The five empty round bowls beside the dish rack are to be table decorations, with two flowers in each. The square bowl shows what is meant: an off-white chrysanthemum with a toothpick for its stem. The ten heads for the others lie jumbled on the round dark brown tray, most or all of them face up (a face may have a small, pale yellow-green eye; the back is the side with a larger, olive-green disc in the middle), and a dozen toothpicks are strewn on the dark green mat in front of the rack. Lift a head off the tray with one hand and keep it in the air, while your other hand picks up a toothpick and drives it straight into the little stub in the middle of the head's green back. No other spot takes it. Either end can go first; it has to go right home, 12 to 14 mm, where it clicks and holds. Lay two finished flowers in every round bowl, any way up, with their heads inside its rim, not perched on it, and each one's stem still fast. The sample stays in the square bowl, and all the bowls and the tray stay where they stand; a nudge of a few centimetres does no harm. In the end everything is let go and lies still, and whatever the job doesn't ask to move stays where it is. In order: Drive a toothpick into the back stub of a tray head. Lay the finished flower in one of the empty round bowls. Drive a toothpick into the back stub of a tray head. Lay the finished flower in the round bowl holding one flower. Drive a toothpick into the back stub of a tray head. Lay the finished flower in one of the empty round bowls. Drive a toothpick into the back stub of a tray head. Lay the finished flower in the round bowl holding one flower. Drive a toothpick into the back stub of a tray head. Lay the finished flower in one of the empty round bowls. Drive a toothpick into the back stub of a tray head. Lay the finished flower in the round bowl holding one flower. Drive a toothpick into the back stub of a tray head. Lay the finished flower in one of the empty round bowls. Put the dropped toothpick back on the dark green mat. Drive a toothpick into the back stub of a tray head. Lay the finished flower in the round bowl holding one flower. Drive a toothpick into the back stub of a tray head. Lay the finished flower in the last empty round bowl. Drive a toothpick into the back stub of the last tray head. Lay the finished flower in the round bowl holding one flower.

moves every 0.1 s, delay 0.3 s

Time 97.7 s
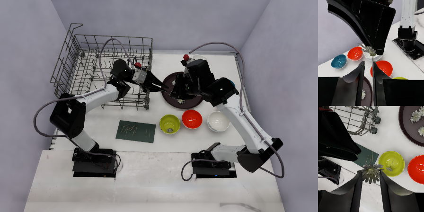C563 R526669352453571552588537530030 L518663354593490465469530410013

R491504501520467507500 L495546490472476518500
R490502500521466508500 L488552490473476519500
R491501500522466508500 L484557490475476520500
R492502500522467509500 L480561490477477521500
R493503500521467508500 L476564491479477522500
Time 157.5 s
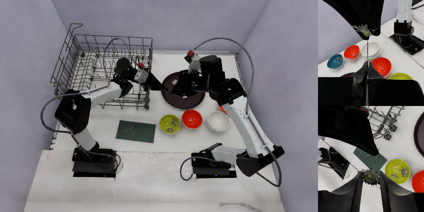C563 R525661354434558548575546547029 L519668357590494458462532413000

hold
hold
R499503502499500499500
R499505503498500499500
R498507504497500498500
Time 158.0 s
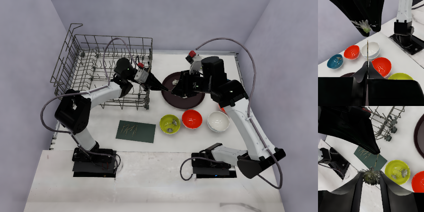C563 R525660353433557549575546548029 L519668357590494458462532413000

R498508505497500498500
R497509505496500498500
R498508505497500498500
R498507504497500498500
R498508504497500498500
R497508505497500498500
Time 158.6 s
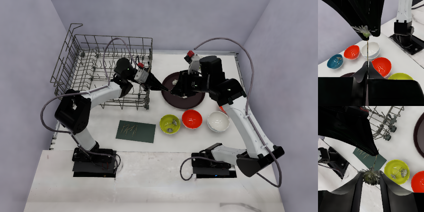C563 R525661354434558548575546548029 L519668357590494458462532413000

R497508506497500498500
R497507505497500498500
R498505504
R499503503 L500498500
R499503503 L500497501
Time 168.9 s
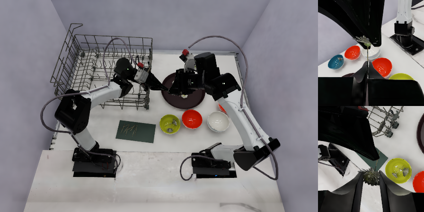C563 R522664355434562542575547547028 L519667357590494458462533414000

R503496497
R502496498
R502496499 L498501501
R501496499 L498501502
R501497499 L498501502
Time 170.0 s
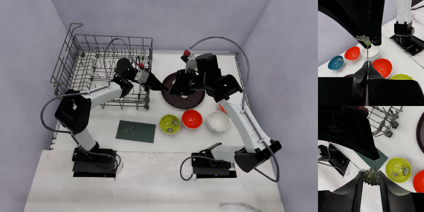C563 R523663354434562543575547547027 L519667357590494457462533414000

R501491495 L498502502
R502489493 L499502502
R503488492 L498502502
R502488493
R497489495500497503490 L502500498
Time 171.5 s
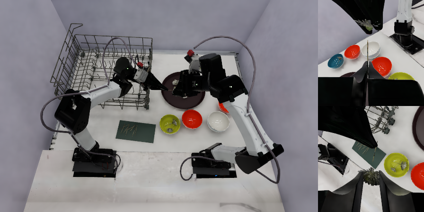C563 R526660352437564545578545544027 L518668358590494458462532413000

R499499501
hold
hold
hold
hold
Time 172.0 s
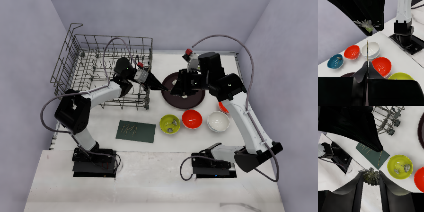C563 R524659352434562542574548547027 L518668358590494457461532414000

hold
hold
R503502502501500500505
R504504504
R503504503
R501505500
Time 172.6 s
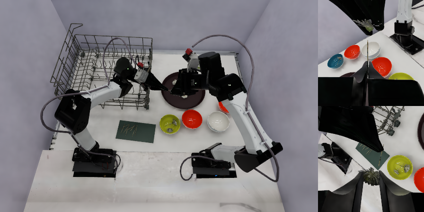C563 R524659352434562542574548547027 L518668358591494458462532413000

R499505497
R500506497
R500506497
R500506497
R500506497
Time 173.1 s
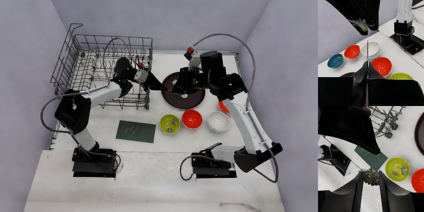C563 R525659354434560544574547548027 L518668358591494458462532413000

R500503497
R500501498
hold
hold
hold
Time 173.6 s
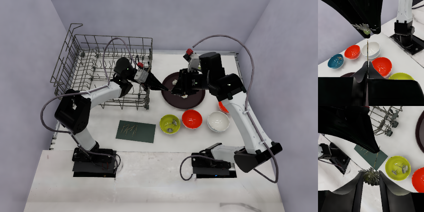C563 R525661353434562543574547547027 L518668358591494458462532413000

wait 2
R499503501499499499500
R498504502
R498506503498499499500
R497508505497500498500
R497510506497500498500
R497511506496500498500
R498510507496500498500
R498509506497500498500
R496510506497500498500
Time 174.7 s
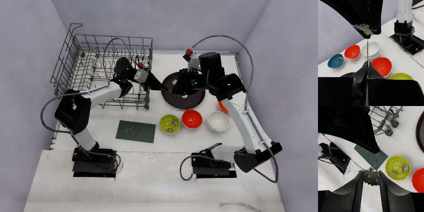C563 R525661354434562542574547548027 L518668358591494458462532413000

R496510507497500498500
R497509507497500498500
R498508506497500498500
R499506505
R499504503
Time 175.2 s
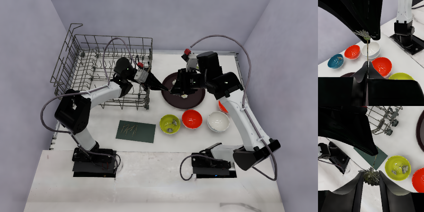C563 R524663355434563541575548547027 L518668358591494458462532413000

R499503503
R499503502
R499503502
hold
hold
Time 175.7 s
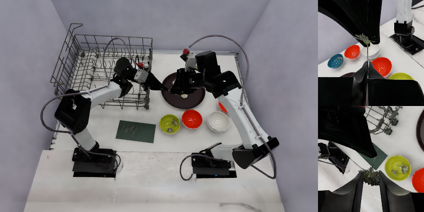C563 R523664355434564540575548546027 L518668358591494458462532413000

R501498500
R501498500
R501498500
R501498500
R501498500
hold
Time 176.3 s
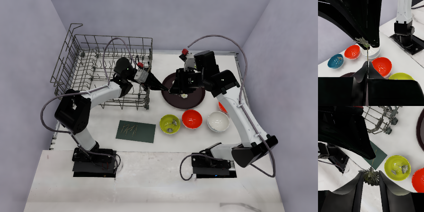C563 R523665356435565539575548546027 L518668358591494458462532413000

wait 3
R502498498501501500500
R503495496502501501500
R504493495503501501500
R505490493504501502500
R504487491502499503500
R504487489500497503500
R502490491499497503500
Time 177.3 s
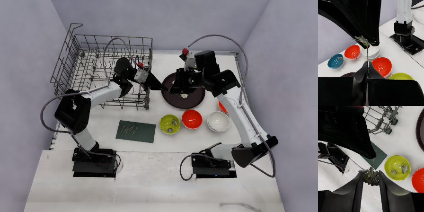C563 R523665356435565539575548546027 L518668358591494458462532413000

R501493493499497502500
R500498494499498502500
R499498495
R499498496
R499498496
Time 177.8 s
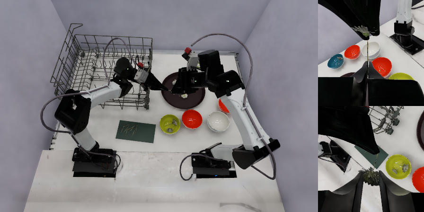C563 R524661354434564539574548547027 L518668358591494458462532413000

R499499496
R500499497
R501499498
hold
hold
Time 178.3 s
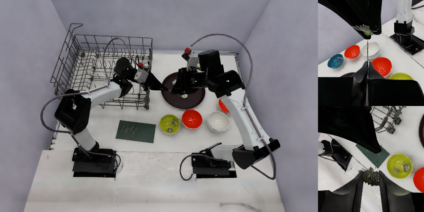C563 R524661353432563538573549548027 L518668358591494458462532413000

R500502500
R500503500
R500503500
R500503500
R500503500
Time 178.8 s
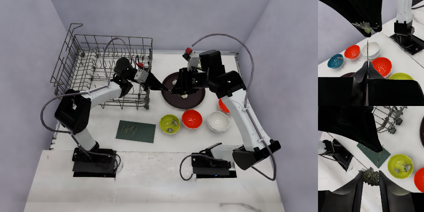C563 R524660353432562538572550548027 L518668358591494458462532413000

R500502500
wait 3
R499502501
R499503502499500499500
R499505504
R498505505498500499500
R498507506
R497508507497500498500
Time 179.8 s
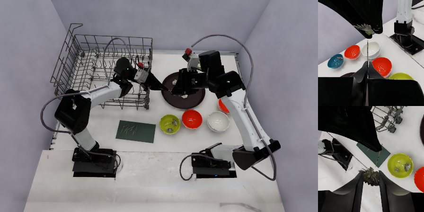C563 R524661353432563537572550548027 L518668358591494458462532413000

R496509507497500498500
R496510508497500498500
R496509508497500498500
R496509509497500498500
R497507508
R497505507
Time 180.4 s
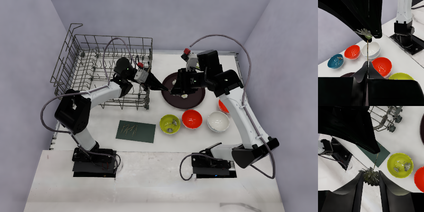C563 R524663354433564536573550547027 L518668358591494458462532413000

R498503505
R498501504
R499501504
R499501504
R499501504
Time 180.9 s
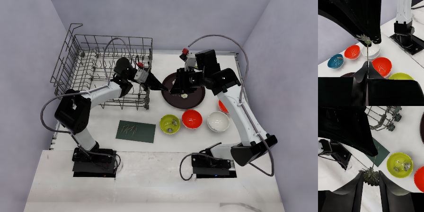C563 R523664355433566535573550546027 L518668358591494458462532413000

R499500503
R499498502
R500497501
R500497501
R501497500
R500498500
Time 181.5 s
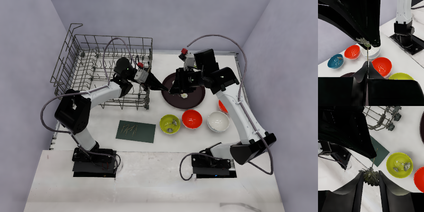C563 R523665356434567534574550545027 L518668358591494458462532413000

hold
hold
hold
hold
R500501501
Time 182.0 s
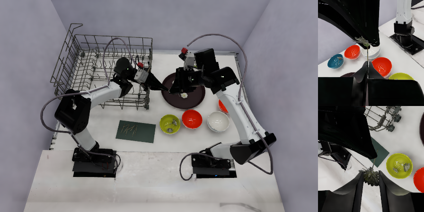C563 R523665356433566534573550546027 L518668358591494458462532413000

R499503503
R499503503
R499503503
R499503503
R499503503
R499503503
R499502502
R500502502
R500502501
R500502501
R500502500
R500502500
R500502499
R500502499
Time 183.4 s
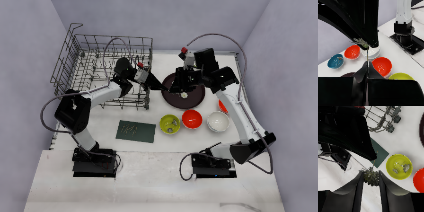C563 R523665357433566535573550546027 L518668358591494458462532413000

R500502499
hold
hold
hold
hold
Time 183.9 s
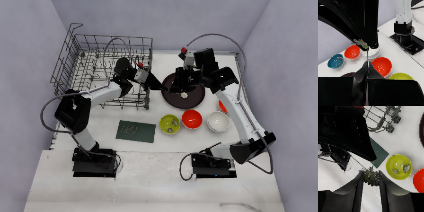C563 R523665357433566535573550546027 L518668358591494458462532413000

R501498498500500499490
R502495498
R503493496
R504491495
R505488493
R506486492
R506485492
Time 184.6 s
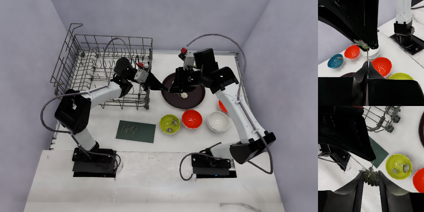C563 R523666357434567534574550546026 L518668358591494458462532413000

R507485491
R507485491
R508484491
R507486492
R505487493
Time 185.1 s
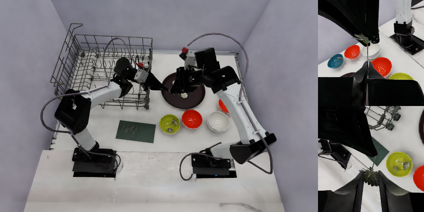C563 R524664355434567534574550545026 L518668358591494458462532413000

R504489493
R503490494
R503489494502499502490
R503489495502499502490
R502489495502499502490
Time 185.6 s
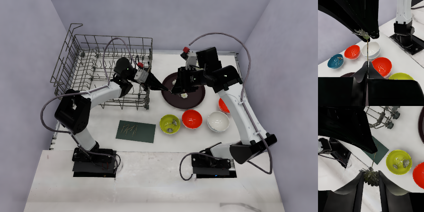C563 R525663354435568534575549545026 L518668358591494458462532413000

R501490495502498502490
R499493495502498502490
R499497496
hold
R499502500
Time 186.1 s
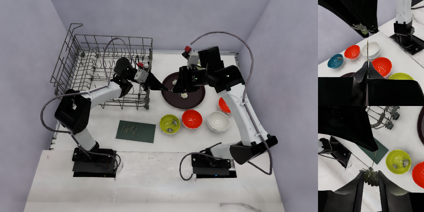C563 R526660354434567535574549546025 L518668358591494458462532413000

R499503501
R499504502
R499504502
R499504502
R499503502
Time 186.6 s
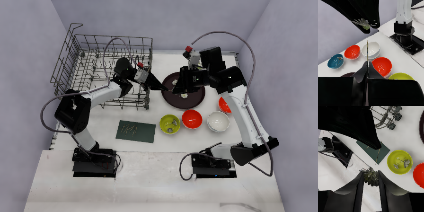C563 R526659353433566535573550547025 L518668358591494458462532413000

R499503502
R500503502
R500503502
R499503502
R499502502
R499501502
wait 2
R500499500505496496505
R501498499510492492500
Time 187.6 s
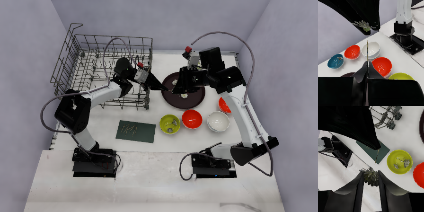C563 R525660353433566534573550547025 L518668358591494458462532413000

R502498498515488488500
R503495498518487486500
R505493497520486485500
R506493498521487485500
R507494498521487484500
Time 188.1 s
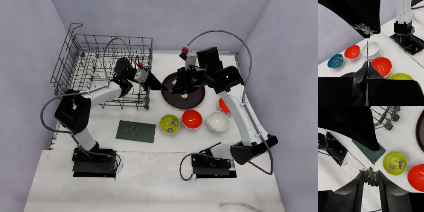C563 R525661353434567534572542555025 L518668358591494458462532413000

R508494498521487484500
R509491498521487485500
R510490498522487485500
R510488497522486485500
R510487496523486485500
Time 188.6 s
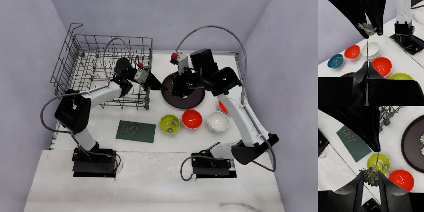C563 R524661352439570537564517575025 L518668358591494458462532413000

R511486496523486486500
R511486496523487486500
R510488497523487486500
R509491498523487486500
R508494499522487485500
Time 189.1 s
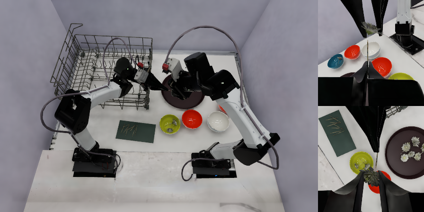C563 R524661352443571541549489587025 L518668358591494458462532413000

R507495501522488485500
R506493502518492490500
R506493503513496494500
R507492504508500497500
R506491503506501499500
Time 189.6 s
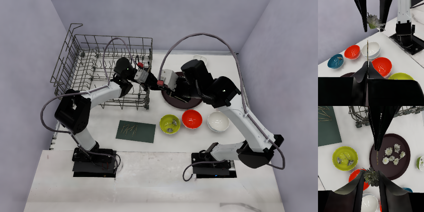C563 R524660350445570546527464589025 L518668358591494458462532413000

R505492502505502500500
R505493501504502500500
R504493500503502501500
R503495499
R502497500
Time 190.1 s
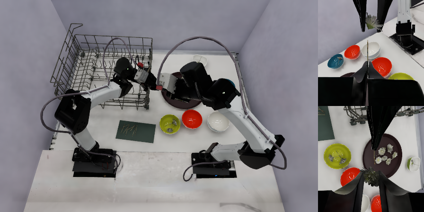C563 R525660351447570548523457587025 L518668358591494458462532413000

hold
hold
hold
R499500500495503506500
R498500500489506511500
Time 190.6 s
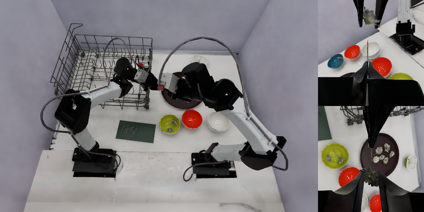C563 R526658351447568551524454586025 L518668358591494458462532413000

R498500500484509516500
R497499499481510520500
R494498497480510522500
R492498495479509523500
R491498494479509524500
R491499494478509524500
R491500493478508524500
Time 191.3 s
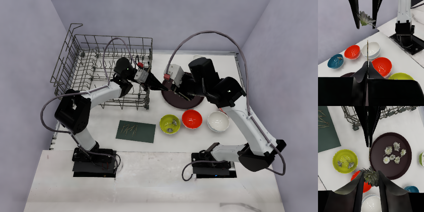C563 R527658352443566548542473587025 L518668358591494458462532413000

R491500493478508523500
R491499493478508524500
R491499493478508524500
R492498494478508524500
R491498495479508524500
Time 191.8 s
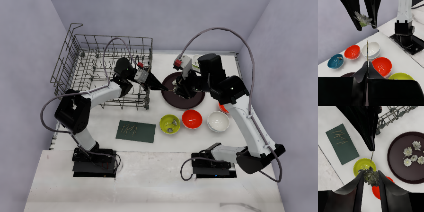C563 R527658353434561544557503582025 L518668358591494458462532413000

R490497496479508524500
R490498496479508524500
R491497497479508524500
R492496497479509525500
R492495497479509525500
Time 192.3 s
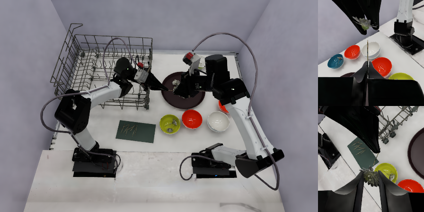C563 R526659353426553541563535569025 L518668358591494458462532413000

R492494498480509525500
R493493498485505519500
R494493498490502513500
R495493498495499508500
R497497497496498505500
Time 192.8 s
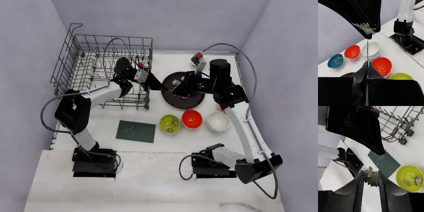C563 R525661353420542542559564549025 L518668358591494458462532413000

R498500497497498503500
R499501497497498502500
R499502498497498502500
R500502498
R500502499
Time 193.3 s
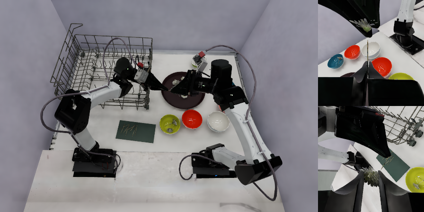C563 R524658353417538541555571545025 L518668358591494458462532413000

hold
hold
hold
hold
R501503502502503500500
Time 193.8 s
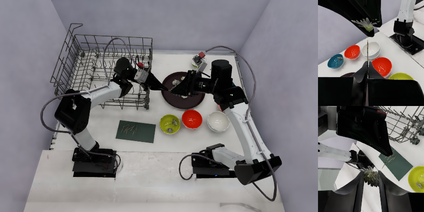C563 R524659352416537539552573544025 L518668358591494458462532413000

R503504503504504501500
R503504503504504501500
R503499502504504501500
R502494504505504501500
R502495504504503500500
R502498504502503499500
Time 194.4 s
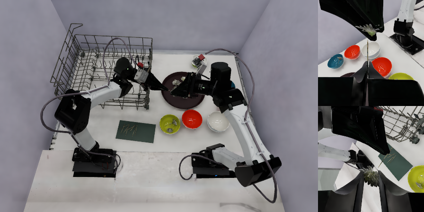C563 R524661352416536540552573544025 L518668358591494458462532413000

R502498503502503499500
R502498503502503499500
R501498501
R500498500
hold
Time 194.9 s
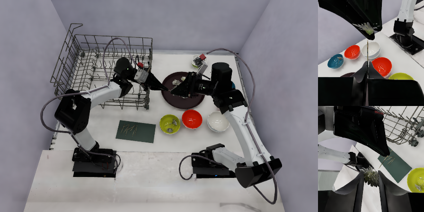C563 R524660353416535542553572545025 L518668358591494458462532413000

hold
hold
hold
hold
R498500498
